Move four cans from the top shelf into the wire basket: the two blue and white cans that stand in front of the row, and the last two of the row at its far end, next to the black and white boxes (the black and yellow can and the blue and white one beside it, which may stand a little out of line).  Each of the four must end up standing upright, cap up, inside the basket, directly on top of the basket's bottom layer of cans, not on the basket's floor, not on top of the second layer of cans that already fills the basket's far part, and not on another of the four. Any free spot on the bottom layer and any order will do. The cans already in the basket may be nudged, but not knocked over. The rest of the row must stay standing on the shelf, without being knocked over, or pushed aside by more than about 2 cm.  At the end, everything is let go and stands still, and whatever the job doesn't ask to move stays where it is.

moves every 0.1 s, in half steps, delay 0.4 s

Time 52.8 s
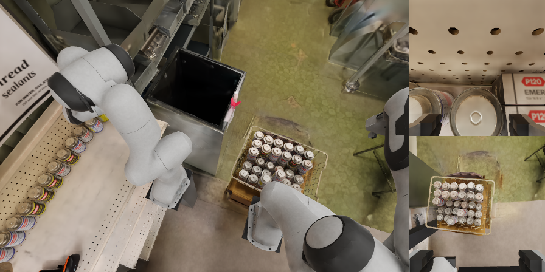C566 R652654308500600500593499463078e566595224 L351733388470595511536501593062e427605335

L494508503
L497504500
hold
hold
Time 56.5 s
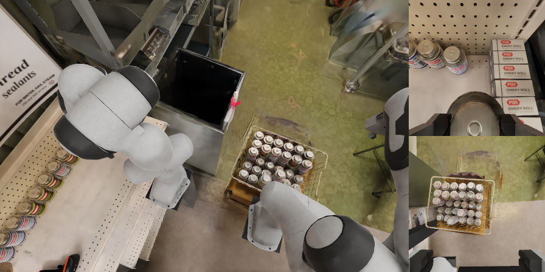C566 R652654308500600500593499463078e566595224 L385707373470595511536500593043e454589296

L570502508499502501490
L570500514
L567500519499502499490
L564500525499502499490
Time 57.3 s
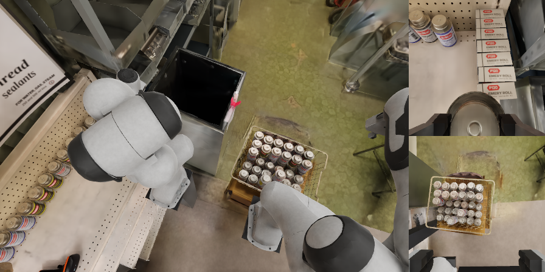C566 R652654308500600500593499463078e566595224 L414708375471595512539501592043e463590285

L565500529497504500490
L566502526
L567504525499502499490
L569502524
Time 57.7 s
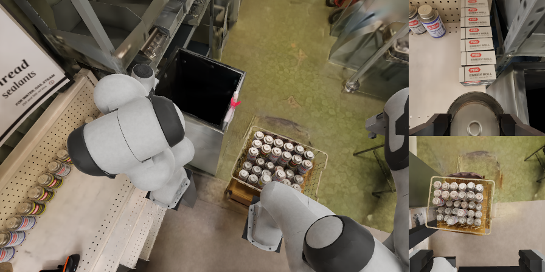C566 R652654308500600500593499463078e566595224 L428708381471595513541500591043e464590285

L569504518499502499490
L569502518
L569502515497502500490
L570504511
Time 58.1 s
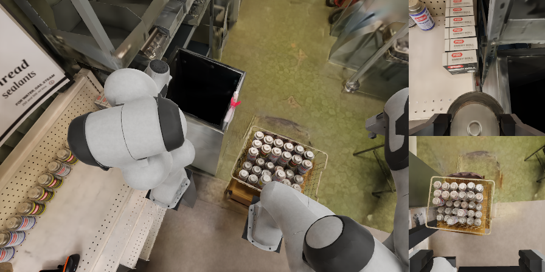C566 R652654308500600500593499463078e566595224 L442708386472595513543501590043e464590287

L570504508499502499490
L573504505499504499490
L571504502
L571504500497502500490
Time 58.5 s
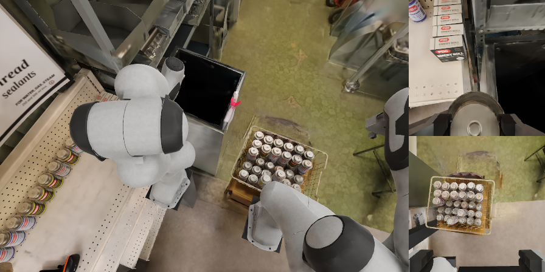C566 R652654308500600500593499463078e566595224 L456709388472595513545502589043e465589289

L572504498
L572506495499502499490
L572506493
L571506488499502499490
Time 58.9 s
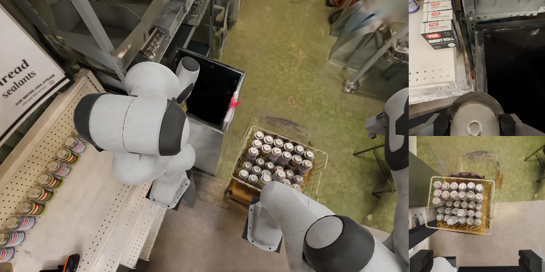C566 R652654308500600500593499463078e566595224 L471709388472595513548502588043e466589291

L570504487496504498490
L573504487
L571506485
L571506483497502500490
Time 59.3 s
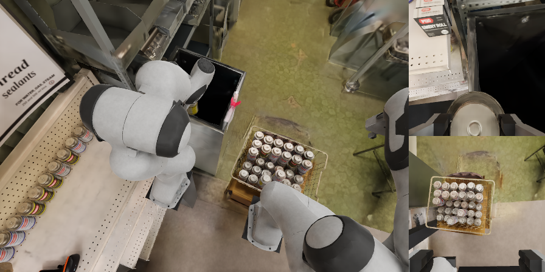C566 R652654308500600500593499463078e566595224 L486710387473595514549502587043e467589293

L569506480
L569504480499502499490
L569506480499504499490
L569508477
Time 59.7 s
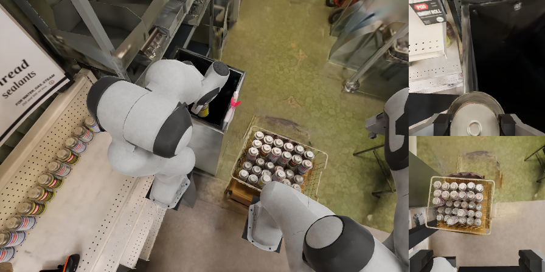C566 R652654308500600500593499463078e566595224 L500711383474596513551503586043e468589296

L567506475
L570504476497502500490
L570506476
L569510477497502500490
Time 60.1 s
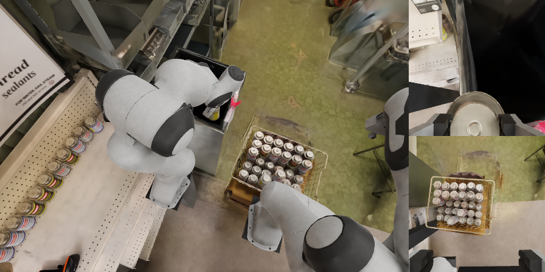C566 R652654308500600500593499463078e566595224 L514712379475596513553502585043e471590299

L566512477497504500490
L567512475
L566516474499502499490
L565520473499504499490
